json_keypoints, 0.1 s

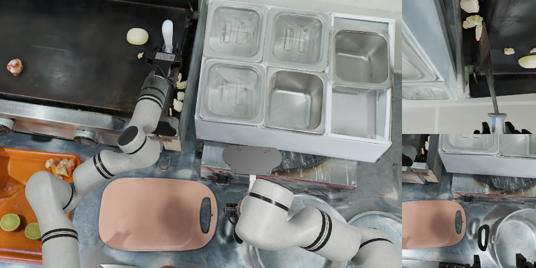R 256 -73 418, 25 3 -97, 12 -99 0, 54. L 658 171 377, 96 0 -27, 0 100 0, 26. Camera 2 -21 1329, 41 7 -91, 17 -99 0
{"right": {"points": [226.6, -76.4, 534.7, 252.0, -36.5, 418.4, 260.8, -109.5, 418.5]}, "left": {"points": [542.1, 171.3, 409.8, 657.7, 193.9, 377.4, 657.6, 148.4, 377.2]}}

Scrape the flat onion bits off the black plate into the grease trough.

{"right": {"points": [226.7, -76.7, 534.7, 252.0, -36.3, 418.4, 260.8, -110.1, 418.4]}, "left": {"points": [542.4, 159.3, 417.1, 658.1, 168.7, 385.3, 658.0, 148.7, 385.3]}}
